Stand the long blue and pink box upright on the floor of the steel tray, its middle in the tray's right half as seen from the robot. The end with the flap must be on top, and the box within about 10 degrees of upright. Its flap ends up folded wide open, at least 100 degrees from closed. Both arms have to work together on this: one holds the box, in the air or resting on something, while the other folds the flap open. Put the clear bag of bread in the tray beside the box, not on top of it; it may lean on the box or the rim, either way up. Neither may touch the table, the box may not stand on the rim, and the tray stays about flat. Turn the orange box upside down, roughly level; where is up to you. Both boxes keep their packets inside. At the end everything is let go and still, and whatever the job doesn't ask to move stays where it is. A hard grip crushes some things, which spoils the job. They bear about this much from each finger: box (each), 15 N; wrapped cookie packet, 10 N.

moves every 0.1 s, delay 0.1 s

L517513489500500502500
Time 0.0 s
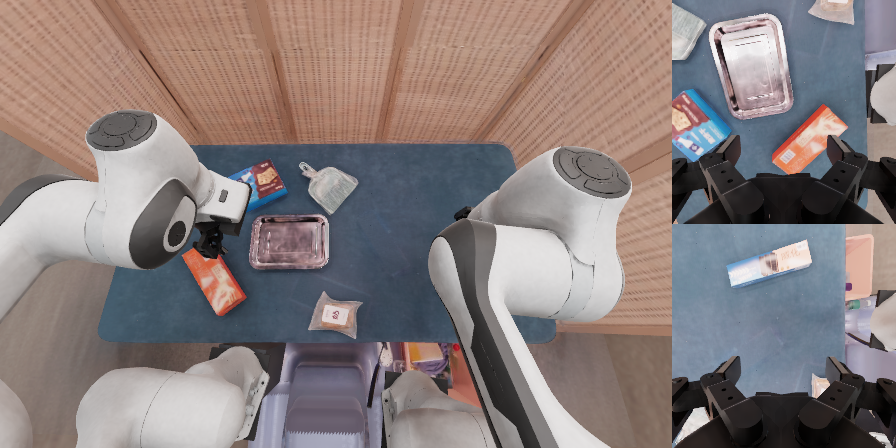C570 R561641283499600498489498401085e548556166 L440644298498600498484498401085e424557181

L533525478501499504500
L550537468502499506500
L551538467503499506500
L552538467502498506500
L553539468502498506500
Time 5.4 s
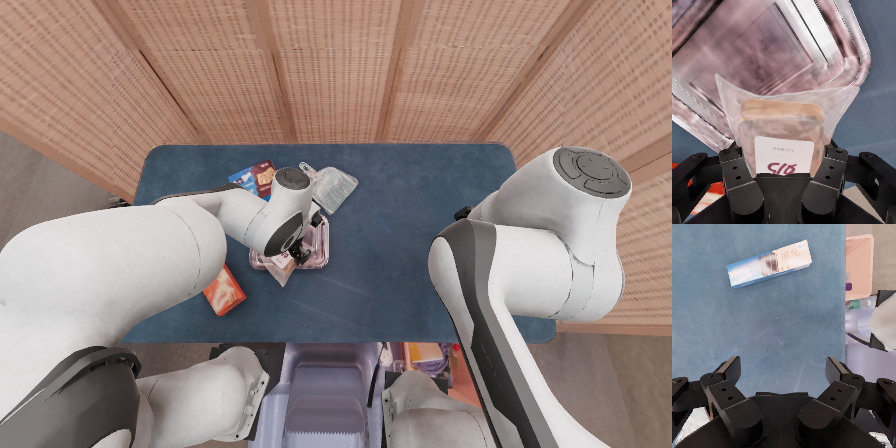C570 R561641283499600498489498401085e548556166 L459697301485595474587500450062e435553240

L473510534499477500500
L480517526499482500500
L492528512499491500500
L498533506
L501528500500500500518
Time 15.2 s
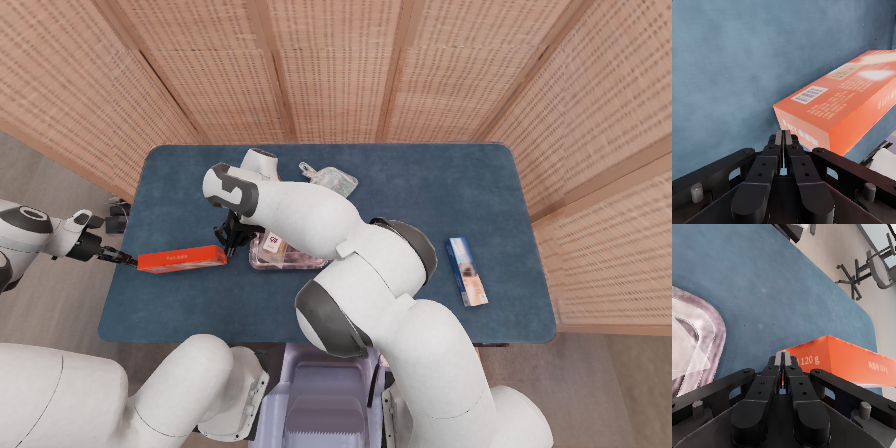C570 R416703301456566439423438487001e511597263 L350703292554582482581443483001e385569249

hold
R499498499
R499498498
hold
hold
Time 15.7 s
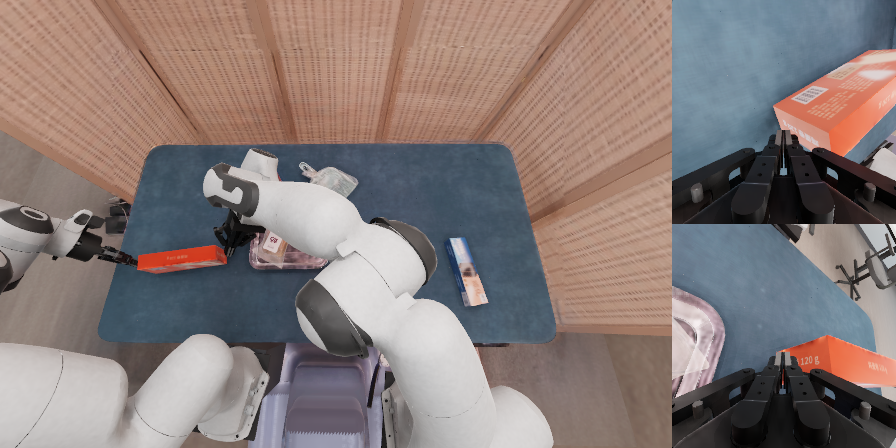C570 R416703301456566439423437488001e511598263 L350703292554582482581443483001e385569249

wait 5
R495500500 L504499500
R491500499 L507499500
R490500499 L509499500
R493501500 L507499501
R497501501 L504499500
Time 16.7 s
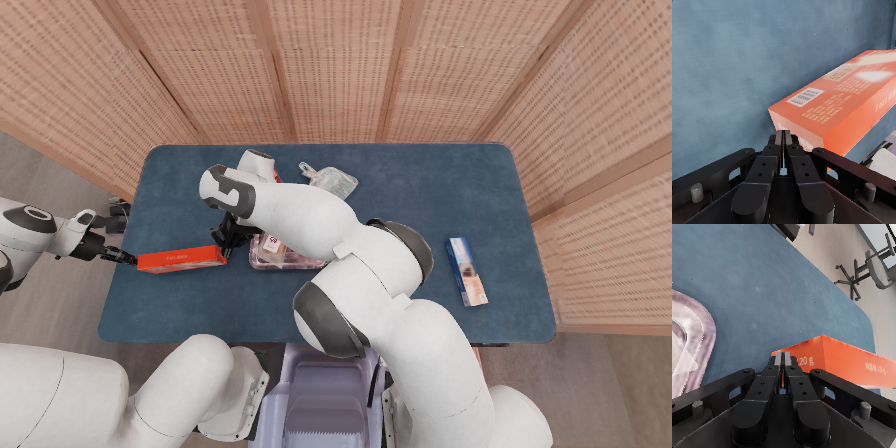C570 R414703301456566439423437488001e510597262 L352703292554582481581444482001e386568249

R497501501 L504500500
R497495502507500501499 L504494502507499500499
R497490503514500502499 L504489503514499501499
R497489501520500502499 L504488502520499502499
R498492499521500502499 L505493501522499502499
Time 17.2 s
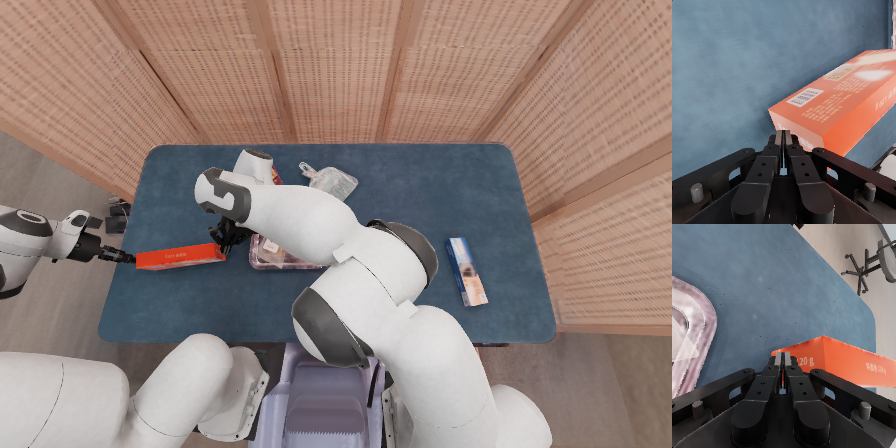C570 R413699302455574451425438476001e510591259 L351700294552585496582449473001e388565245

R499500502522501503499 L505499504523499502499
R499501502522500503499 L505500504523500502499
R498500501522500504499 L504499504522500502499
R497499500522500504499 L503499505522499503499
R498502501522501504499 L504502505523499502499
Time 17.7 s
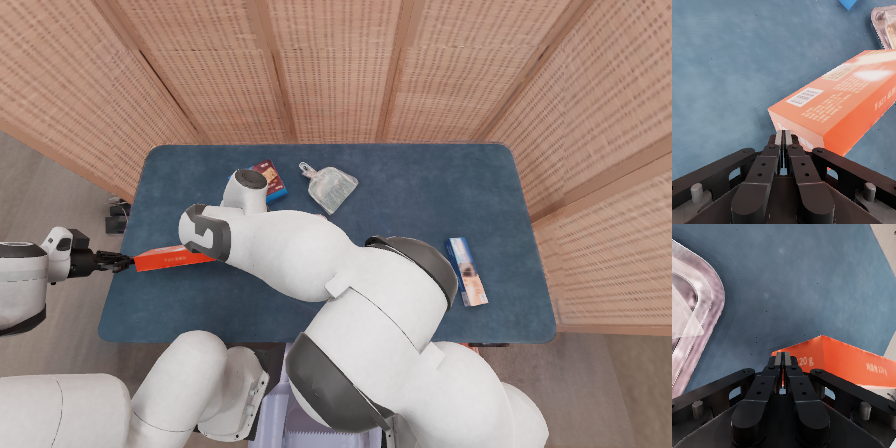C570 R413699304450585484428449453001e510579249 L351700296548582530584467456001e391561237

R498503501522501503499 L504503505523500503499
R496505501520500503499 L503505504520500502499
R496505501517500503499 L503506504518499502499
R498509495509500502499 L504509498510500501499
R498511489 L505512489503500500499
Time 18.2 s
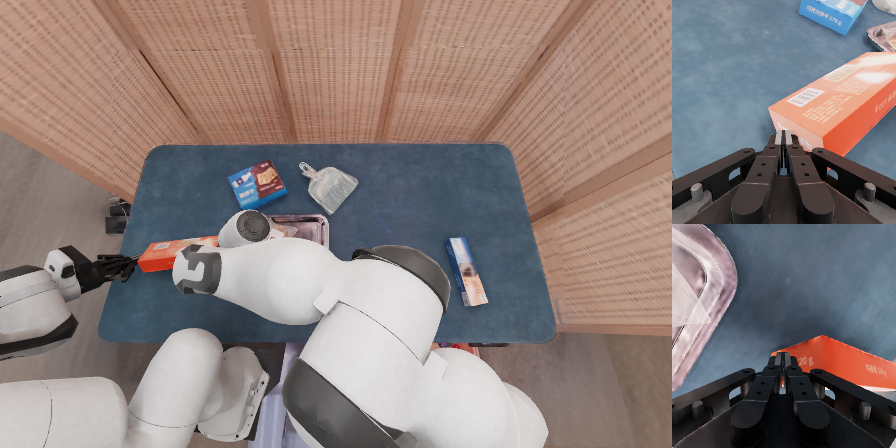C570 R413703305448584512429464440001e509578247 L351703297544570556585487449001e387562234

R498511486 L504512487
R498511488 L505512488
R498509491 L505511491
R497507493 L504508493
R502502496 L498504495
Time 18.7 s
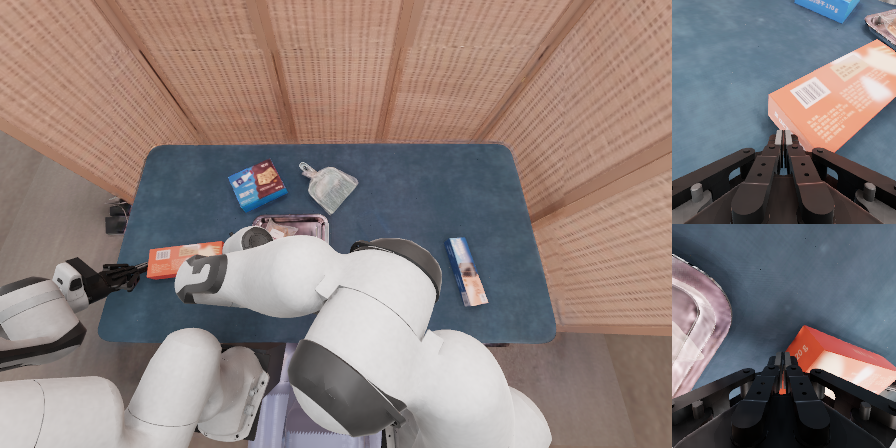C570 R414708300448584512429464440001e510581251 L352708292544570555585487449001e384564233

R507500498 L493501496
R507498501 L493499498
R502498501 L496499500
R497499498
R497499498
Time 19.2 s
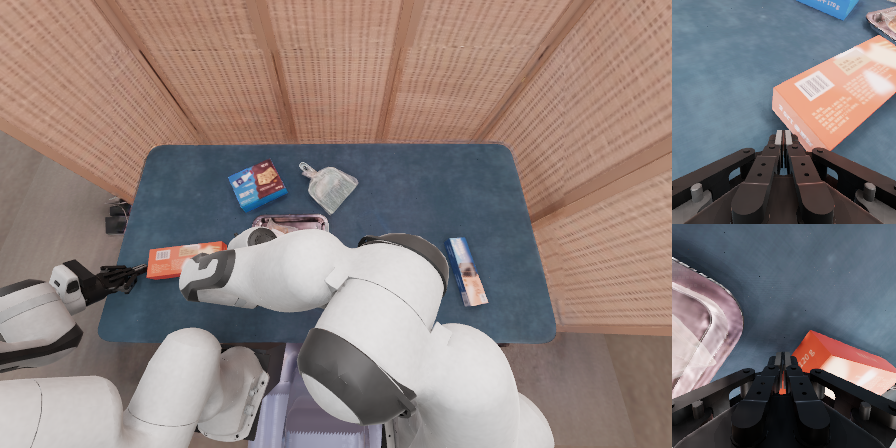C570 R416708299447584511429464439001e512581252 L350709291545570555585486449001e383565233

hold
hold
hold
hold
hold
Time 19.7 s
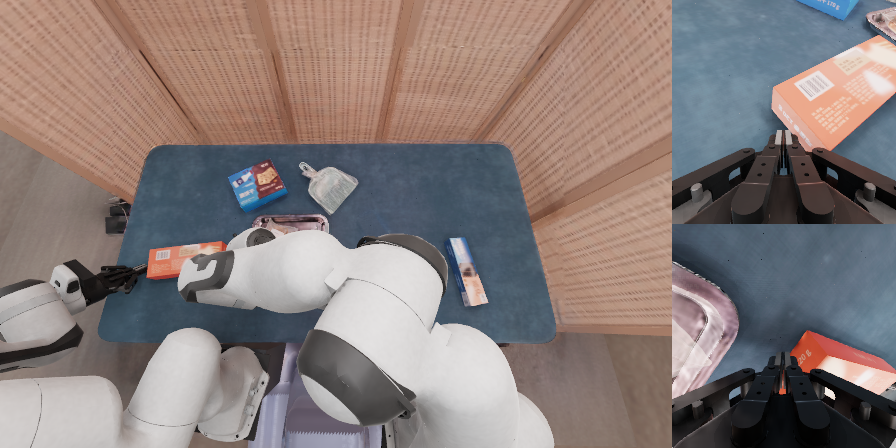C570 R416708299447584511429464439001e513579250 L350709291545570555585486449001e385563233

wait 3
R501478500 L501478500
R502455500 L501457500
R527449499496501497540 L514440507501506501499
R553464497493502494540 L527443512500511502499
R575490500491503490540 L542456522499516503499
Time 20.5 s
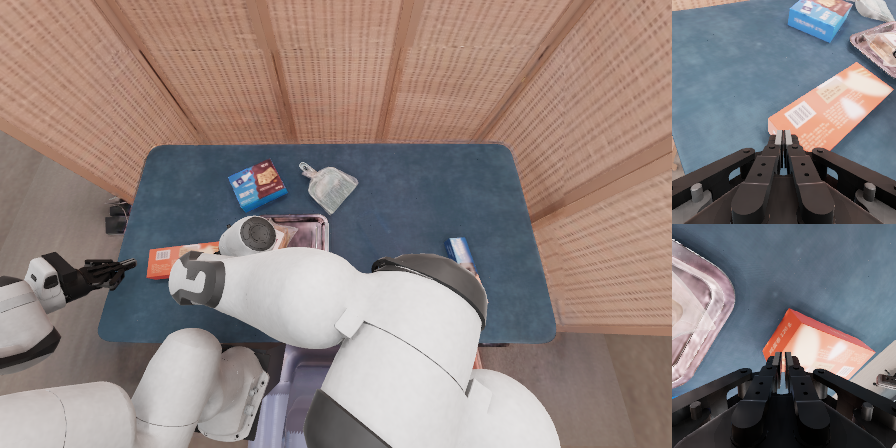C570 R425691299450586508427463442014e518567239 L355688294548570552581488442001e399556229

R574493502492503491540 L546461526500518504499
R569494498492503491540 L549463526500518504499
R571495498492503491540 L547463524500518504499
R572497499491503491540 L547461524500519504499
R571497500491503492534 L547461526500519504499
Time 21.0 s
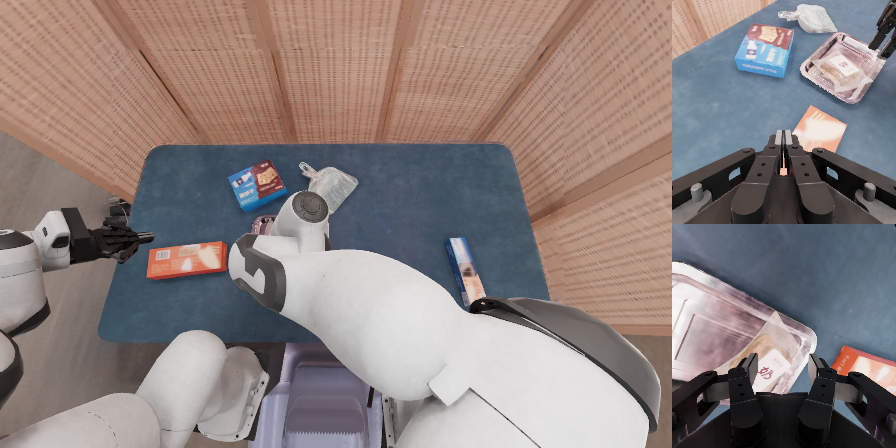C570 R463689299464593497418467453061e532556229 L381668307557575534557495418001e420550226

R571498500492503492524 L545462526500518504499
R571498500492503491515 L546462526500518504499
R571498499492503491506 L546462526500519504499
R571498500491503491500 L545462526500519505499
R571499500492504491500 L543463525500518504499
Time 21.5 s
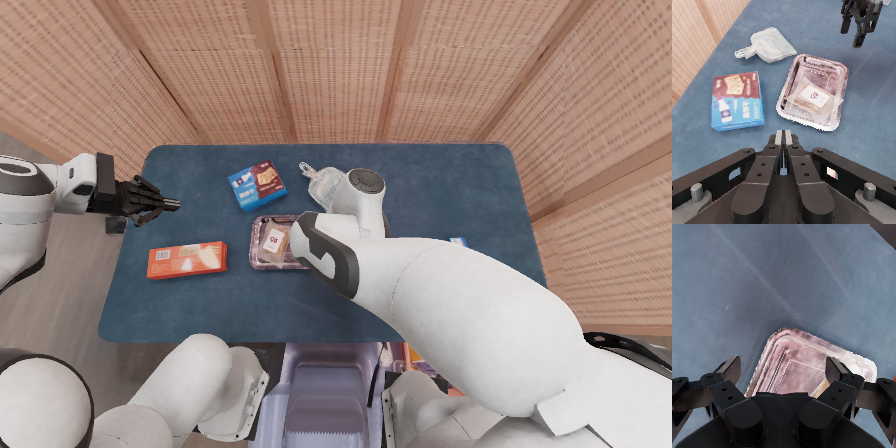C570 R500689299478596484411473462085e543553224 L406648321559580514525499403001e432549223

R571499500492503491500 L541465524500517504499
R570498499492503492500 L530474518500513502499
R570498500491503492500 L520481513499509502499
R571498502491503492500 L506493505499504500499
R569500501491503491500 L501498502
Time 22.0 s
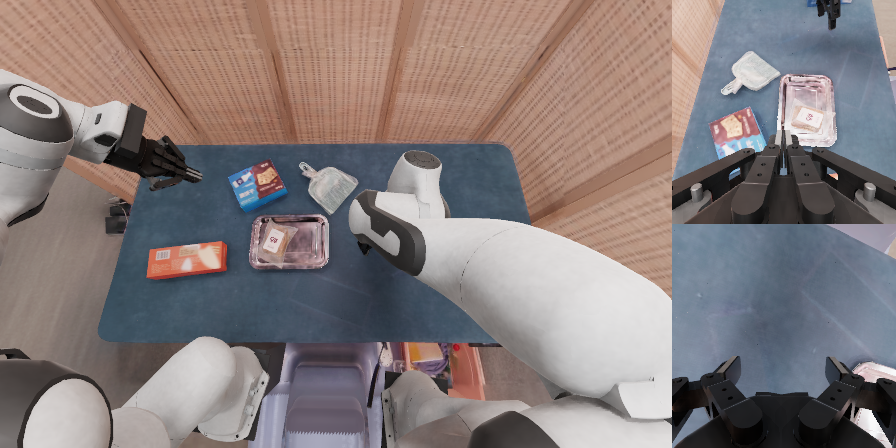C570 R537688299491595470406482472085e549553226 L420636329556582502505500400001e434549223

R569502501492503491500
R569502501492503491500
R570504501491503492500
R570506502491503492500
R567508502492503492500
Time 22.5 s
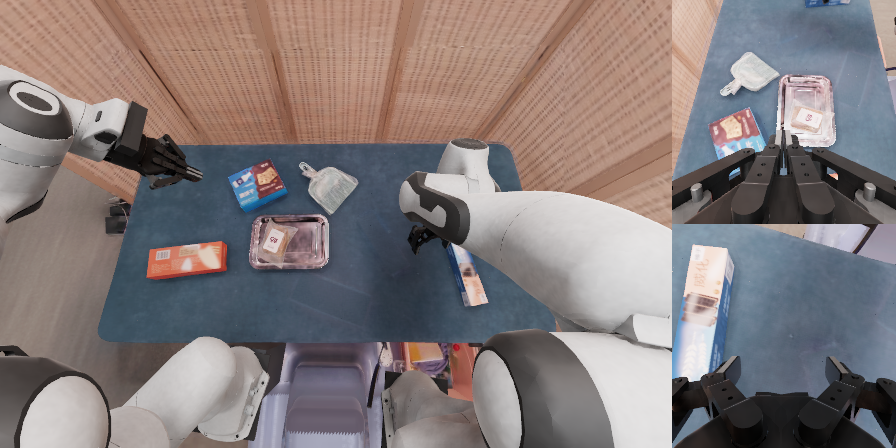C570 R574691299502590456402493480085e554557236 L420636329557582502505500400001e433549224

R563508502492502492500
R547506501494502494500
R534504502496501496500
R514500501
R504498500
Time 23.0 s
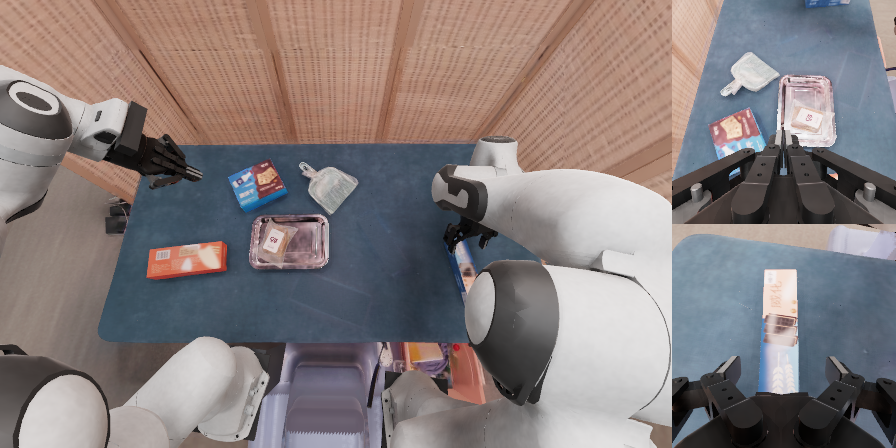C570 R596694300509585448401500483085e557562246 L420636329557582502505500400001e433549224

hold
hold
hold
hold
hold
hold
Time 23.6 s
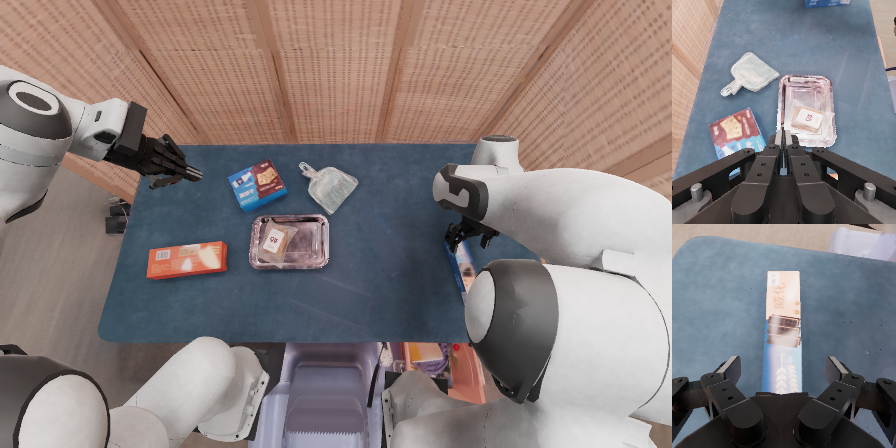C570 R596694300509585448401500483085e558563247 L420636329557582502505500400001e433549224

hold
R502515491
R505529482
R506538478
R505535481
R503523488500500500464
R503518490500500500464
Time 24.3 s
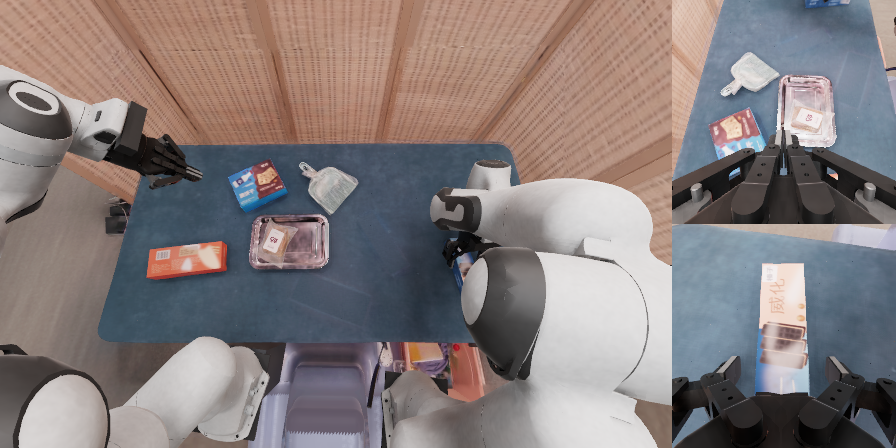C570 R598708290509584447401500483080e558565250 L420636329557582502505500400001e433549224

R502509496500500500468
R501503500501500500478
R500499502501500500488
hold
hold
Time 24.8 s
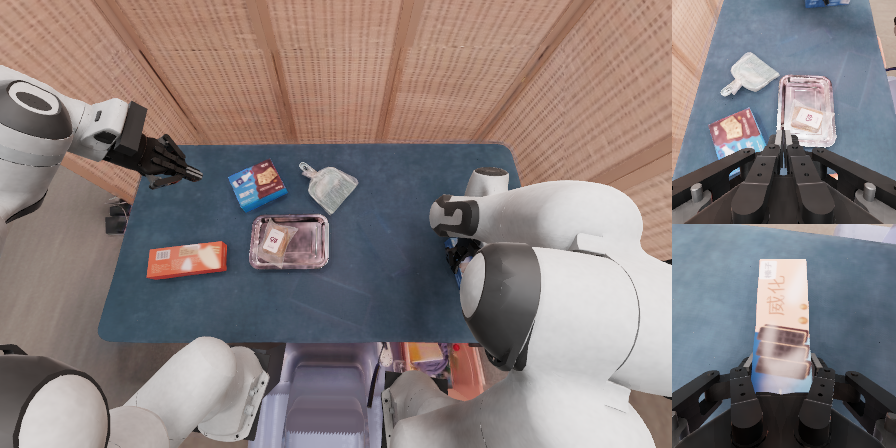C570 R598710289509585448401500484049e559565250 L420636329557582502505500400001e433549224

hold
R500485500
R500469500
R500461500
R500466499
R500487498
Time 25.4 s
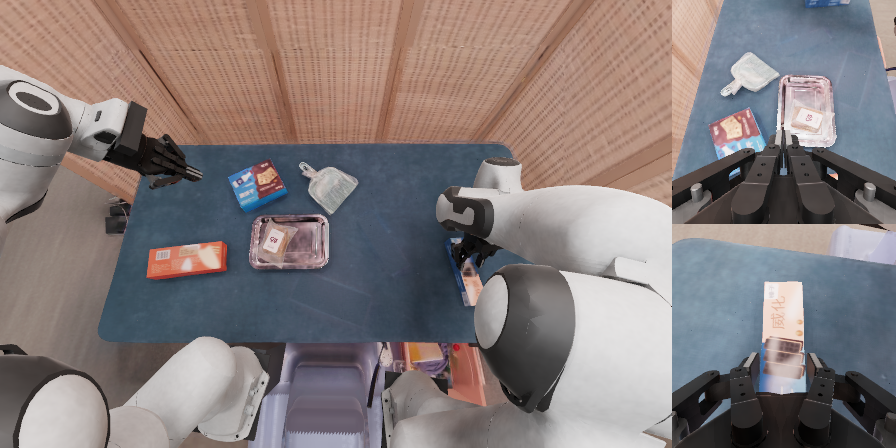C570 R598697289508585448401500484049e559561244 L420636329557582502505500400001e433549224

R500497499
hold
hold
hold
hold
R501500500499499500536
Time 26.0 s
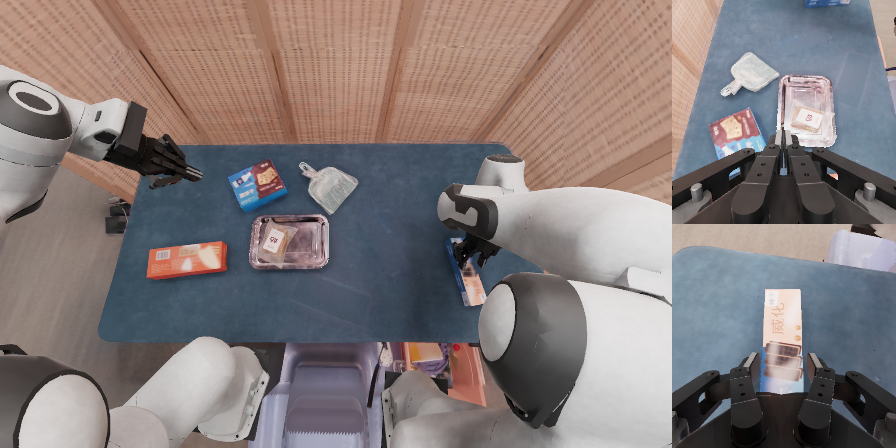C570 R598697289509585448401500484049e559560242 L420636329557582502505500400001e433549224

R501500500499500500536
R500500500500500500532
R500500501500500500523
R499500500500500500514
hold
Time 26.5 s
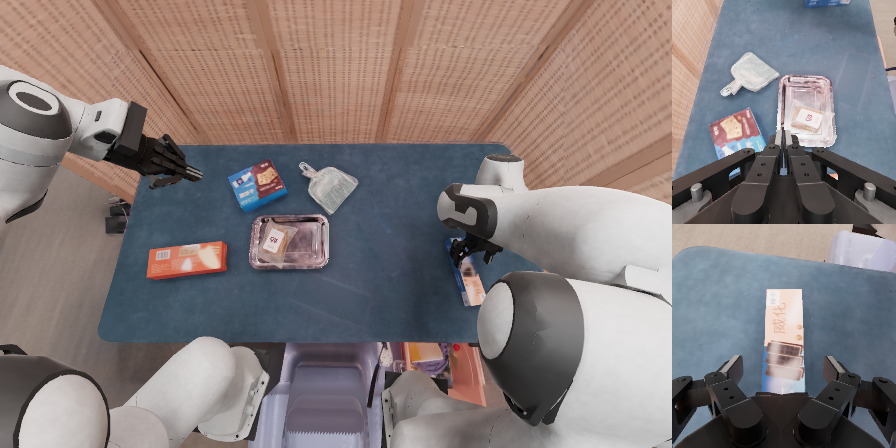C570 R598697289509585447401500483085e558561244 L420636329557582502505500400001e433549224

hold
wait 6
R499511509
R497521518
R499530510
R501529495
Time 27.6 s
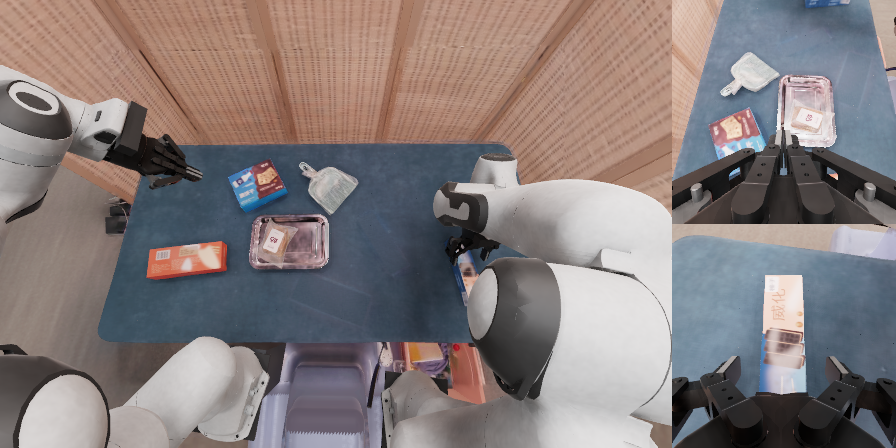C570 R597706292509584447401501484085e558564248 L420636329557582502505500400001e433549224

R504520486501500501463
R503514490501500501463
R501507497500500500468
R499503501500500500477
R499499502501500500487
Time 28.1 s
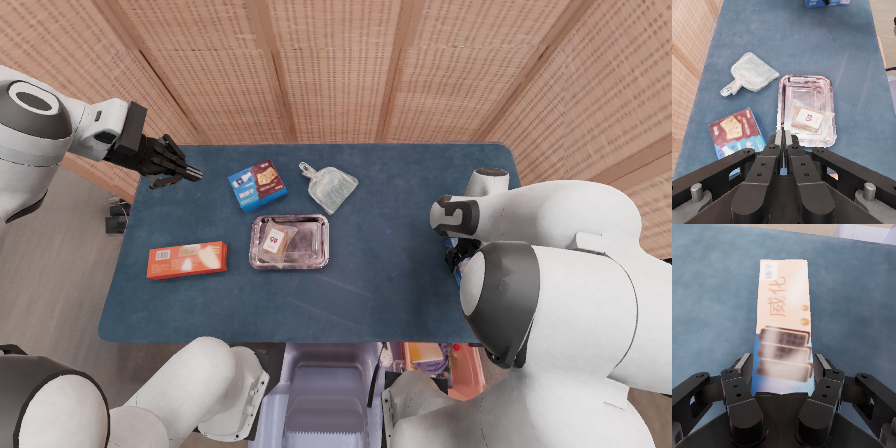C570 R598711289509584447401500484051e559566252 L420636329557582502505500400001e433549224

hold
hold
hold
R500484500
R500468500
R501460499
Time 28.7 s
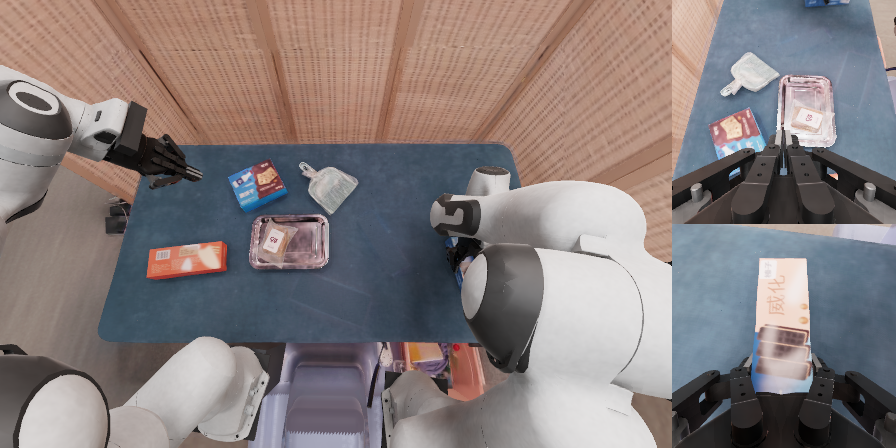C570 R598705289508585448401500484048e559565249 L420636329557582502505500400001e433549224

R501466499
R501487498
R500498499
hold
hold
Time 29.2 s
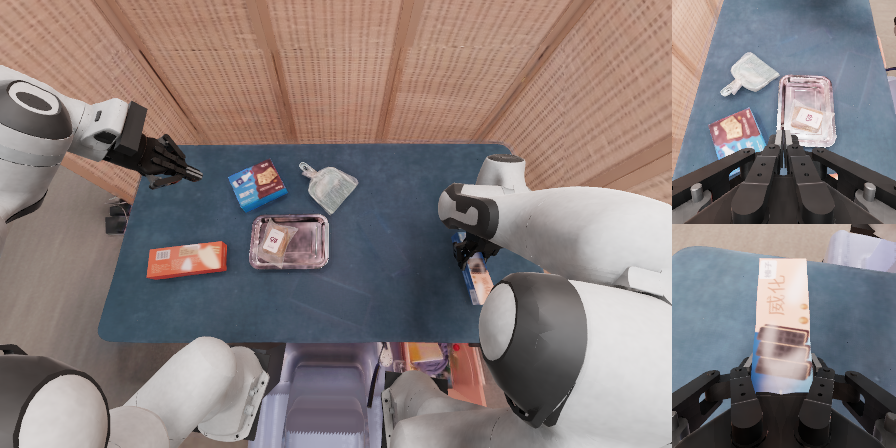C570 R598697289508585448401500484048e558559241 L420636329557582502505500400001e433549224

hold
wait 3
R480492504507494502500
R459484509514489504500
R438476509519486506500
R437476506519486507500
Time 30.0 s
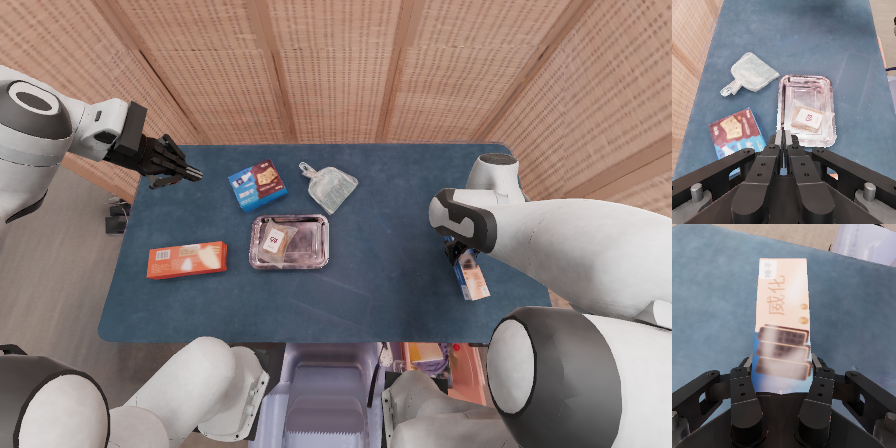C570 R584691293510593464404499471048e557555230 L420636329557582502505500400001e433549224

R440480510520485508500
R437481510520485510500
R434482510520485511500
R435483510520485512500
R436486510519485514500
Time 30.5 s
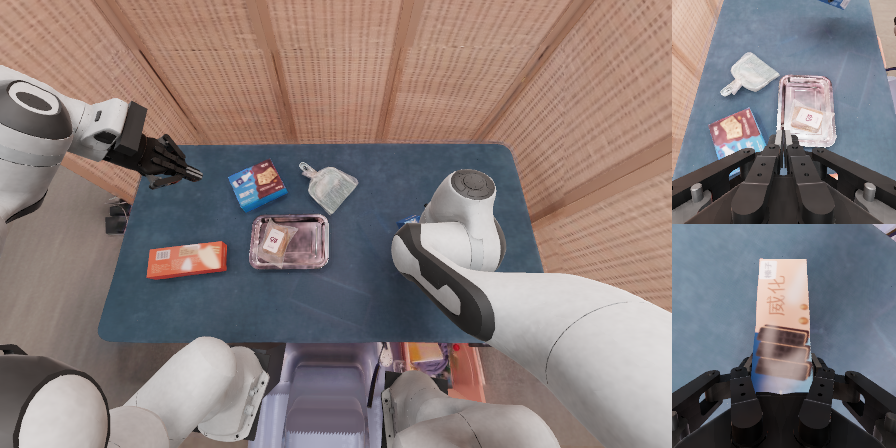C570 R551680299498600501417499444048e557549206 L420636329557582502505500400001e433549224

R435487510518484515500
R434488512517484516500
R433489512516484517500
R433492512515484519500
R434494513515484520500
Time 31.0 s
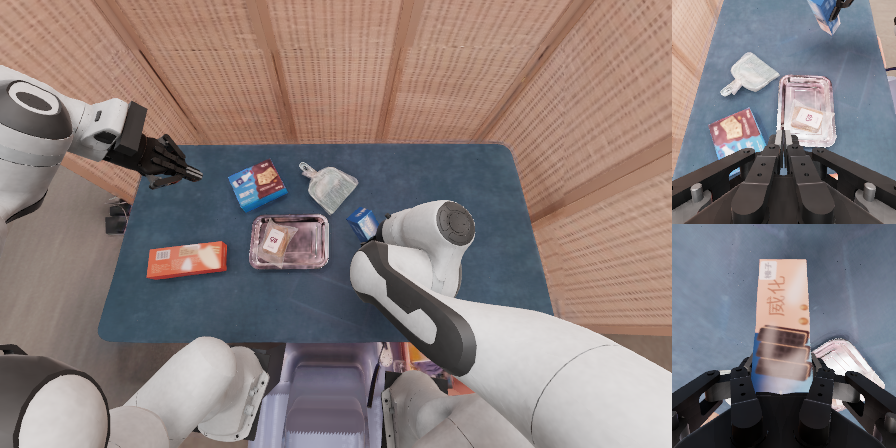C570 R516674305466591525438498422048e560549203 L420636329557582502505500400001e434549224

R433497515514483521500 L518509494501506502499
R432499515513482522500e474502539 L536518489501512503499
R444500513511486518500e469502529 L530516491500508503499
R434501516513484521500e449503527 L532517490501510504499
R426502518514483524500e434508527 L539521486501515504499
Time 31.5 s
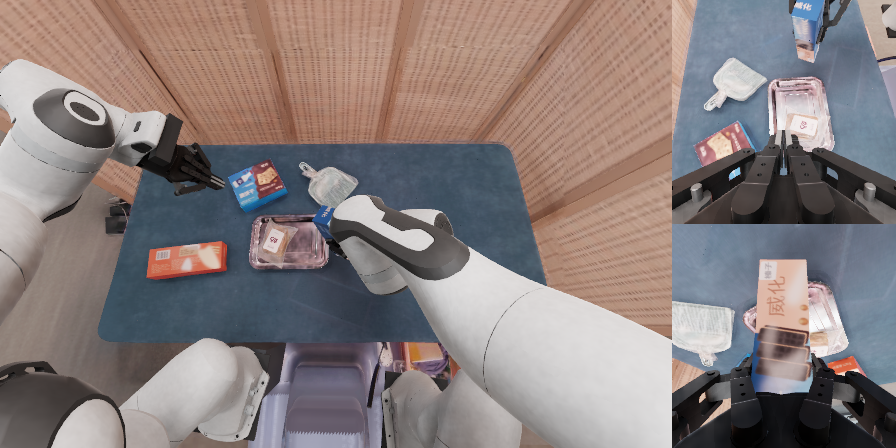C570 R487673309433570525462497408048e549552217 L434643325553584493486501401001e437549222

R439513516511486520500e428513527 L555531482500516504499
R464525513507492513500 L550530487501511504499
R489528504503497504500 L533527489501504501499
R496524502501500503500 L529528490
R503521502 L526526492
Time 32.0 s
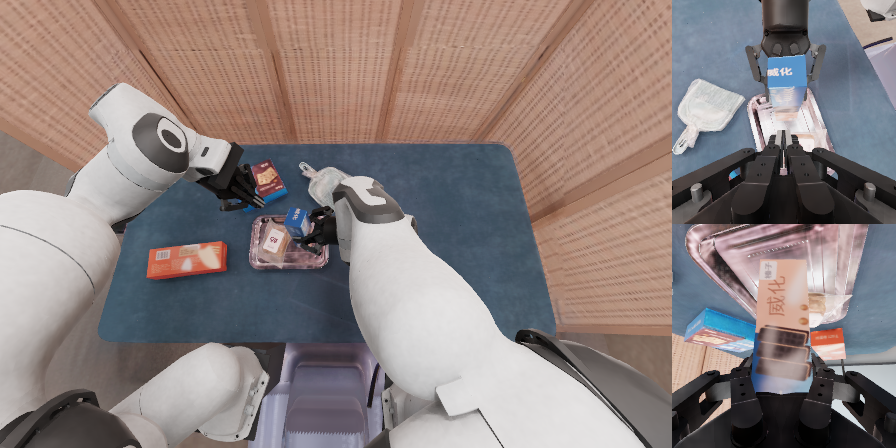C570 R473684313420556523473500404048e528557226 L455657319549586486472500404001e440549221

R499512501 L522522494
R498504501 L510510498
R501503501 L502503499
R502503500 L498499500
R502503500
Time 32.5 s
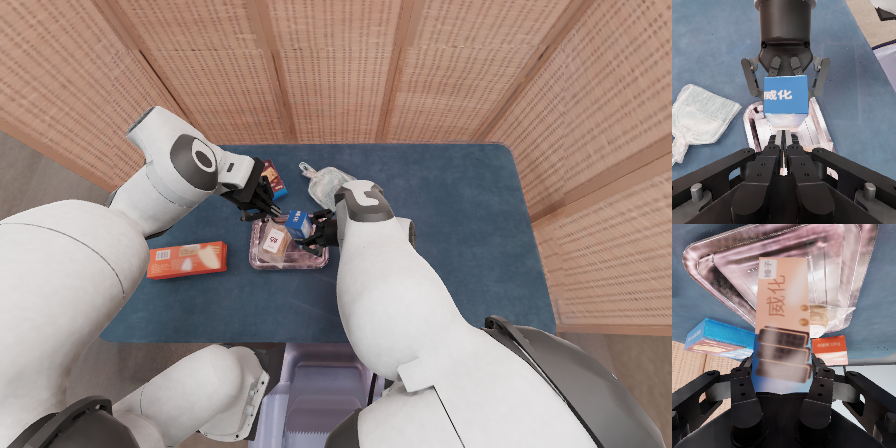C570 R473687313420555523473500404048e523559228 L460662317549586487473501404001e440549221

R502503500
R502503500
R502503500
R502503500
R502503500
R502503500
R502503500
R502503500 L504502499500502500499
R502503500 L509504497
R502503501 L511505497
R502503500 L510504498
R502503500 L509502499
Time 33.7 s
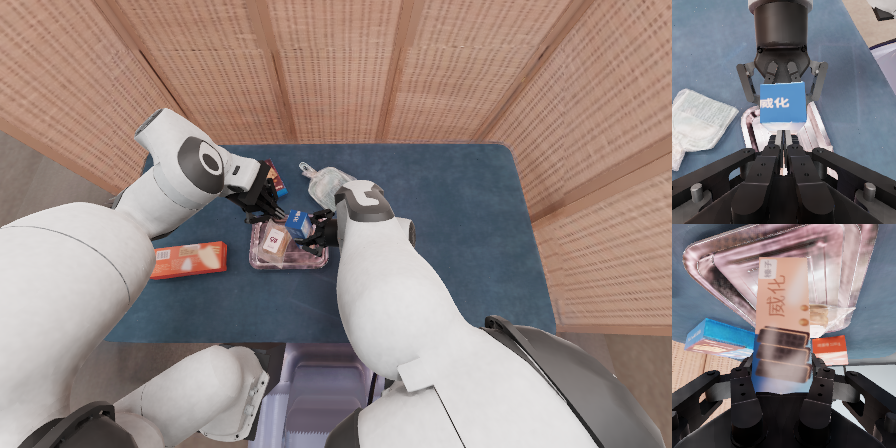C570 R473687313420555523473500404048e523559228 L464664315548586486471500404001e441550220

R502503500 L510501499
R502503500 L506499499
R501503500 L504499499
R500503500 L502498499
R500503500 L502496500
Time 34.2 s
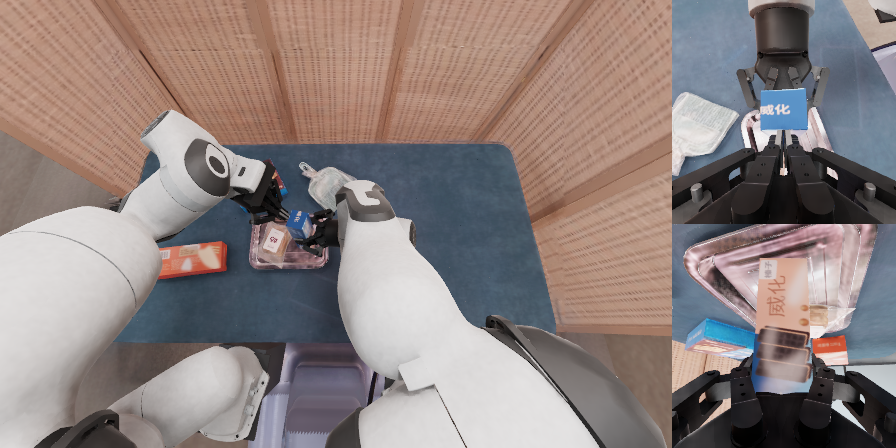C570 R473687313420555523472500404048e523559228 L466663315548587486471501404001e441550219

R500503500 L503495499
R501503501 L503494499
R500503501 L504494499
R500503501 L505494499
R500502501 L506493499
